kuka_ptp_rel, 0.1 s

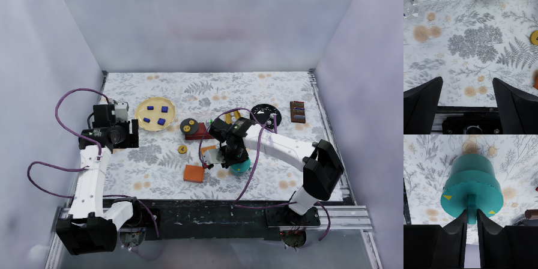R joints 51 94 74 -68 -1 -56, 194 -107 117, 1 2 -100, 95 30 1, 12. L joints 4 61 60 -55 3 4, 244 318 193, 57 0 -82, 0 -100 0, 68. Camera -174 26 968, 50 1 -87, -1 -100 -2

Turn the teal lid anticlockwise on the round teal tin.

R: PTP_REL {A1 0.05, A2 0.33, A3 -1.09, A4 1.41, A5 0.05, A6 0.16}
R: GRIP(0.0)
L: GRIP(69.2)
